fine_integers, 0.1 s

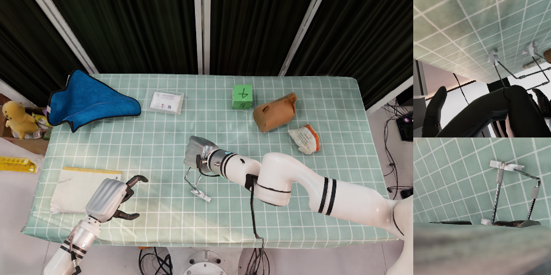R 410 -5 145, -10 -33 -94, 29 89 -34, 27, tips -16 98 119, -30 121 140, -35 81 90, -47 85 70, -64 83 60. L 314 193 113, -1 -84 -54, 92 -21 32, 90, tips 41 70 137, 54 151 138, 46 80 79, 61 79 68, 78 78 56. Camera 210 7 847, 38 0 -93, 3 -100 1
40966,-504,14530,-4781,-30058,5341,2675,-1563,9787,11922,-3043,12075,14032,-3450,8103,9014,-4719,8541,6956,-6393,8252,5987,31369,19292,11301,18500,12274,-6785,8968,4120,7039,13685,5401,15056,13776,4597,8007,7920,6091,7911,6785,7798,7829,5620

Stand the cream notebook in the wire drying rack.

41037,-560,18811,-4782,-30076,5307,3458,-1541,9824,11856,-3038,12000,14004,-3451,8103,9014,-4719,8541,6956,-6393,8252,5987,30441,23823,10990,19303,14198,-5308,7792,4040,7421,13514,5444,14619,13822,4597,8007,7920,6090,7911,6783,7798,7829,5620
